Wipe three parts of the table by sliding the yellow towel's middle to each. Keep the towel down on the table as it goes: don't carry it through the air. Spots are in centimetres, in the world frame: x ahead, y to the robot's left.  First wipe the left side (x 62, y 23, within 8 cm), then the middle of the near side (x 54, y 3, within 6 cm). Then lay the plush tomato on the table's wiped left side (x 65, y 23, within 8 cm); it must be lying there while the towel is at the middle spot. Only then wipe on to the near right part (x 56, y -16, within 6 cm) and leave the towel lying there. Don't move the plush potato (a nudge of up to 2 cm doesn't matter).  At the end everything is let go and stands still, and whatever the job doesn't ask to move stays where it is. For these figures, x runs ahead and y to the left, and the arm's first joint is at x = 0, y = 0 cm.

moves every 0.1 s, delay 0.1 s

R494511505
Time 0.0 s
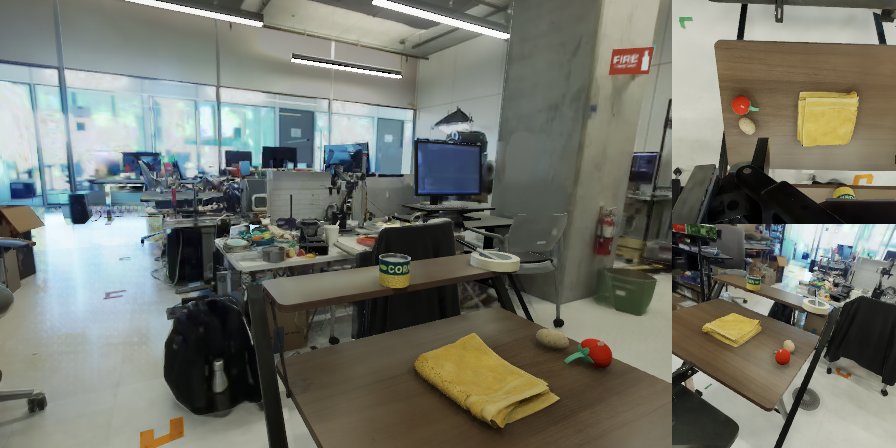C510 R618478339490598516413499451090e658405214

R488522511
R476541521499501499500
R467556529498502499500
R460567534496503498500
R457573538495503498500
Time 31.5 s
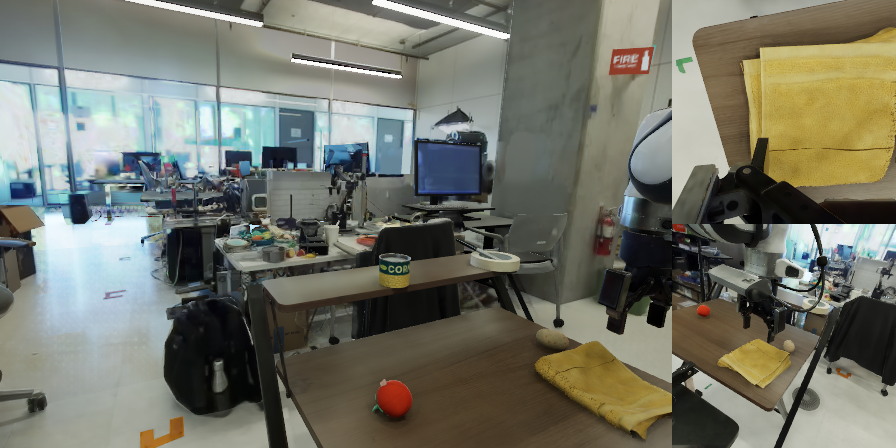C510 R622568381500600500405500470090e633421298

hold
hold
hold
hold
hold
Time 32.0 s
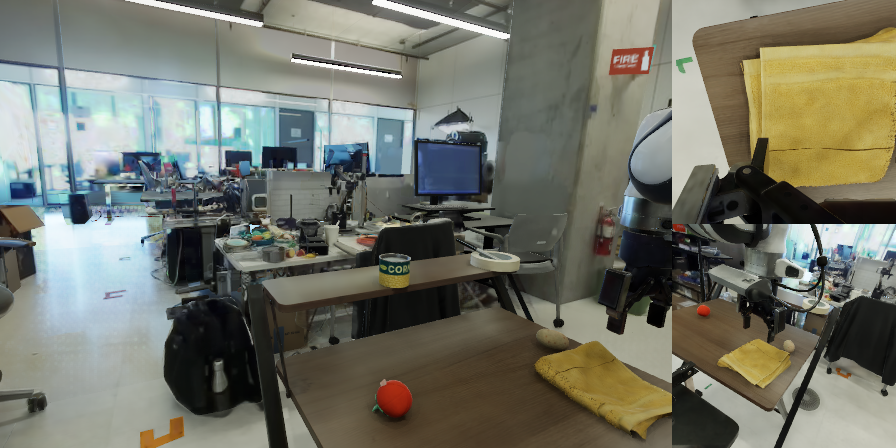C510 R622568381500600500405500470090e633421298

done
